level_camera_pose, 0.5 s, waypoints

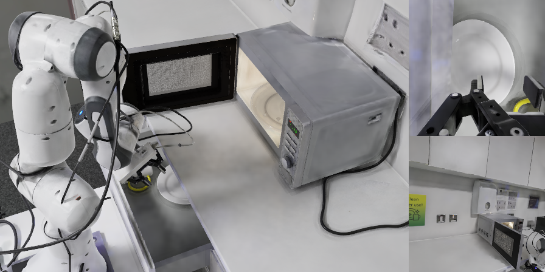R -151 1179 1052, 51 85 9, -75 50 -42, 54. Camera 1080, 0 69 72, 100 0 0
R462795513551585509425550458054

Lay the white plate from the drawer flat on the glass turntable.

R464805515549587508423547457059
